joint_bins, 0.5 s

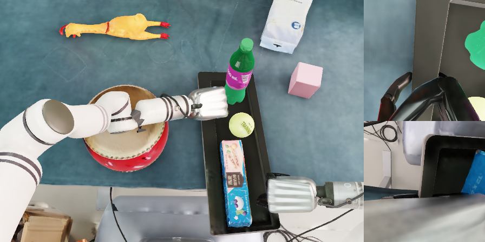R joints 30 -90 -20 -43 -139 89 -28, 215 -233 18, 12 14 -98, -15 98 12, 18, tips -14 98 113, -31 115 139, -31 76 88, -43 82 70, -59 83 58. L joints -80 -113 -5 -38 109 31 3, 449 -82 20, 1 0 -100, 13 -99 0, 37, tips 25 92 119, 47 124 139, 41 79 87, 54 83 72, 65 79 56. Camera -2 -6 863, 45 -1 -89, -1 -100 0

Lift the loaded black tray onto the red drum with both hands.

134 149 128 95 127 120 121 21 128 128 128 128 128 128 128 128 128 128 128 128 128 128 128 129 148 116 96 119 115 147 65 128 128 128 128 128 128 128 128 128 128 128 128 128 128 128
